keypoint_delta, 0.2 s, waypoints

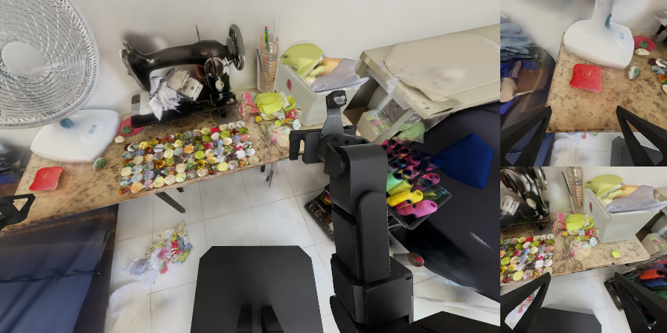R 151 330 278, -10 58 81, 99 1 12, 99. L -629 421 135, -22 61 76, 96 -1 28, 99. Base. Camera 500, 0 87 50, 100 0 0

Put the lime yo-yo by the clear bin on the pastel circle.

R502501499498497501497499502 L500500500500500500500500501 B510500498
